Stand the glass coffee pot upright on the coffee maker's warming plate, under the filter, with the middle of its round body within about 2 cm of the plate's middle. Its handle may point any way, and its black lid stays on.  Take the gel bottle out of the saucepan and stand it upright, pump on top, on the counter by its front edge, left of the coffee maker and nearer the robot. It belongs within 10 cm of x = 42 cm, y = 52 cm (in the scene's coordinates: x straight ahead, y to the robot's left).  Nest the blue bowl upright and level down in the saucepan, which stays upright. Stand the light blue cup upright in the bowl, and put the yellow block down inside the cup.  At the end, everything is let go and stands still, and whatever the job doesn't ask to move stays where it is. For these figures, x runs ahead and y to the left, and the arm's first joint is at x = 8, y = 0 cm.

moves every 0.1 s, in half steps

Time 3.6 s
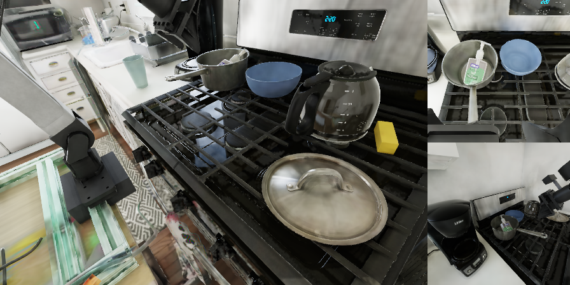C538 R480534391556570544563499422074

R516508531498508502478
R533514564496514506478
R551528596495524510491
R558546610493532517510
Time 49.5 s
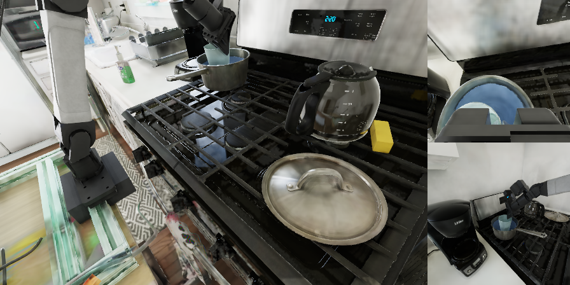C538 R505551432556568547554512417007

R505490484
R505490484
R505490488
R503490490
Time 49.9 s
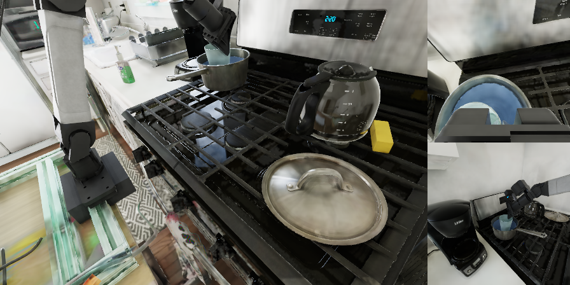C538 R505551431557568546553513416007

R504490494
R502490498
R502490500
R500490500
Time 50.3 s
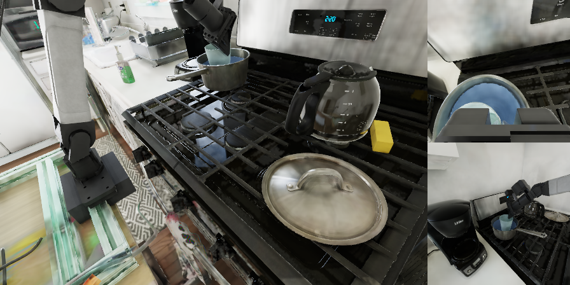C538 R505550430557568546552512416007

R500490502
R500492502
R500492504
R500492504
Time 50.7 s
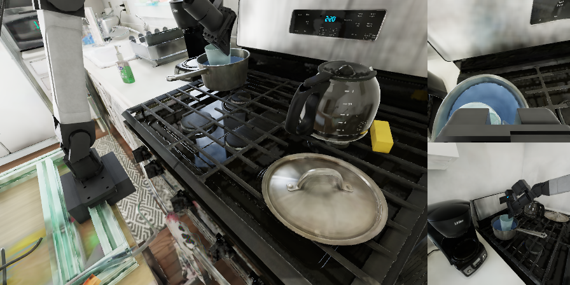C538 R505550430557568545553512416007

R500492504
R500492504
R500492504
R500492504
R500492504
R500494504
R500494504
R500494504
R505494510
R511496513
R511496515
R511502515
R507514512
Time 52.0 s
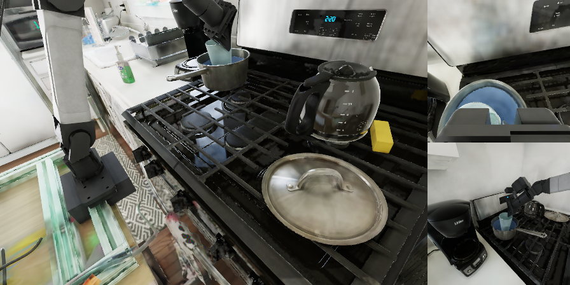C538 R506547431559566547553512416007

R505522510
R505526508496500504520
R505526508496500504520
R505526508496500504518
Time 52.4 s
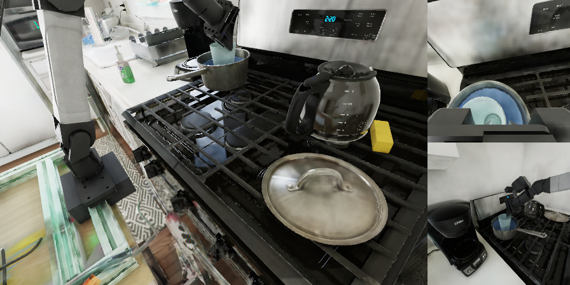C538 R506546431559566547553512416027

R505528508496500504500
R500498504496500506500
R496466498496500506500
R501432492500500500500
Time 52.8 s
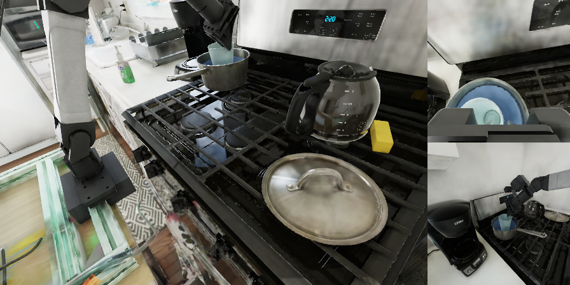C538 R506544431557569545553511416025

R509412487506502494500
R528436442503506486538
R546458398502512480538
R559472355500516474523
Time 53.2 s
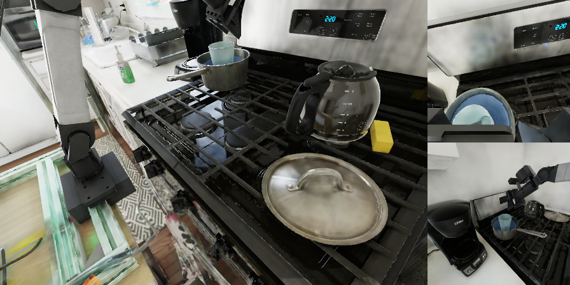C538 R512535422564563543549510413063

R558482335498516474500
R550492340496512474500
R543500348494508476500
R533510359496502478500
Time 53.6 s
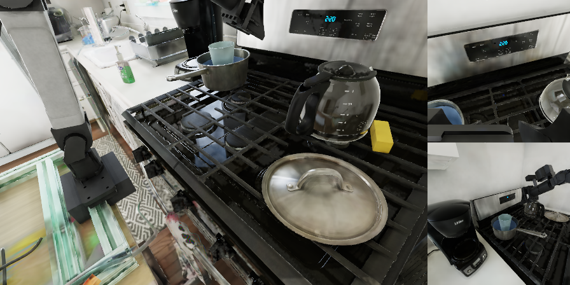C538 R525532395578551535538504408062

R528512364498498480500
R522518366500494480500
R518520370502490480500
R511528377505486482500
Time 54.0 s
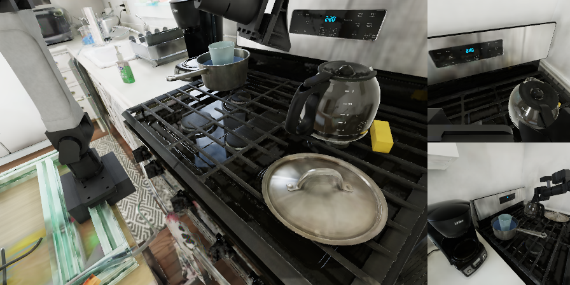C538 R534534369586539532534501406062

R505532385505484484500
R500532396507482485500
R501532404507480485500
R498534426505480488500
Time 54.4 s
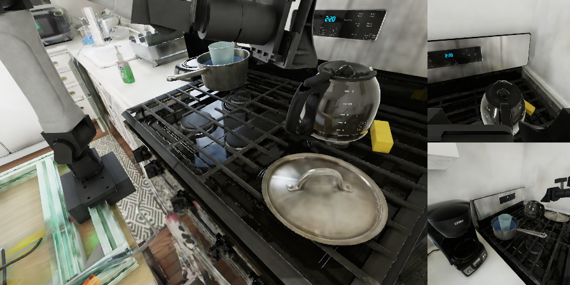C538 R538534346591526534535499406062

R496546444506480494500
R490556479504482504500
R486552497505484508500
R485538511502488506500
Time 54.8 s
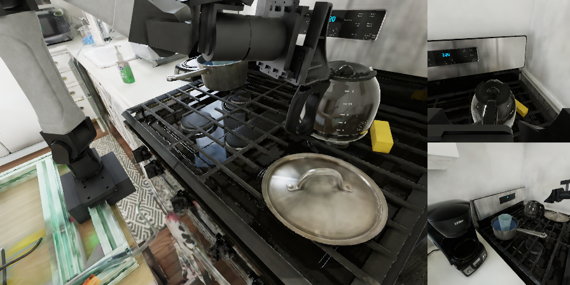C538 R539536340589522539540500408062

R487532509502490506500
R486534507500494506500
R488536503500496506500
R488536503500498506500
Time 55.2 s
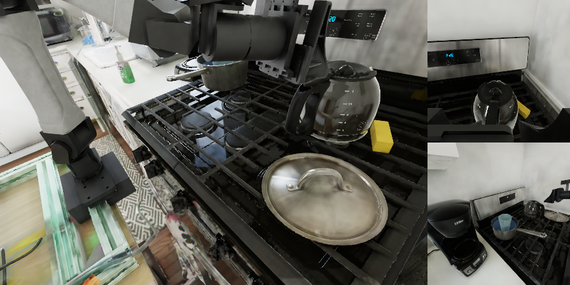C538 R539536341589522541542500409062

R488536503500498506500
R490530501500498506500
R496516500
R498506500
